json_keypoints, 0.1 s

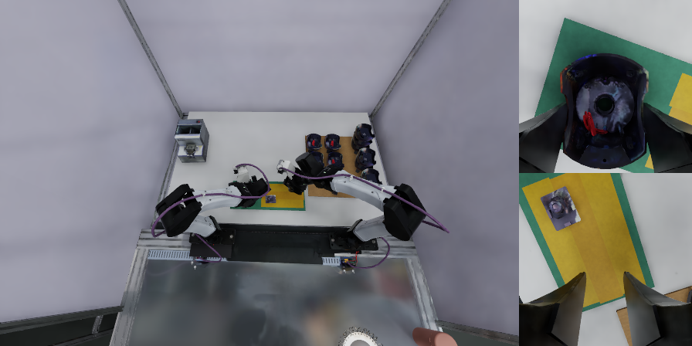R 219 -42 98, 23 57 -79, 94 -34 2, 40. L 208 171 39, 66 22 -72, 34 -94 2, 75. Camera -182 57 966, 47 5 -88, 4 -100 -3
{"right": {"points": [191.2, -110.7, 192.8, 190.2, -31.6, 97.6, 247.0, -52.1, 99.1]}, "left": {"points": [128.0, 144.6, 124.6, 223.7, 126.5, 39.8, 191.3, 216.2, 37.7]}}

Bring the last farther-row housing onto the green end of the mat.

{"right": {"points": [190.3, -111.5, 195.9, 190.3, -31.6, 101.5, 246.4, -52.1, 103.1]}, "left": {"points": [128.8, 144.8, 117.8, 223.0, 136.7, 32.9, 194.0, 215.0, 34.4]}}
